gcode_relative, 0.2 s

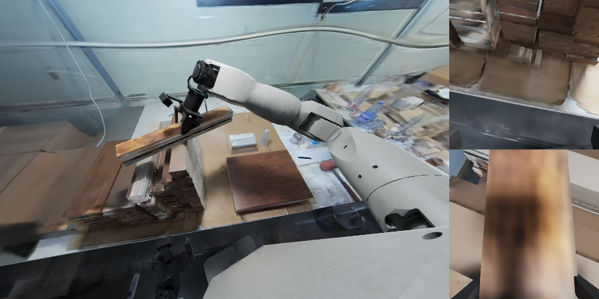R 595 25 489, -9 63 -77, 99 12 -2, 56. L 275 202 181, 70 -6 -71, -9 -100 0, 89. Base. Head -25 52. Camera 179 26 825, 57 -26 -78, -42 -91 0

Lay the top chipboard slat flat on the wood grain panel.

T1 G91 G1 X2.5 Y-2.6 Z22.2 A-0.2 B-0.7 C-0.3 S15.1
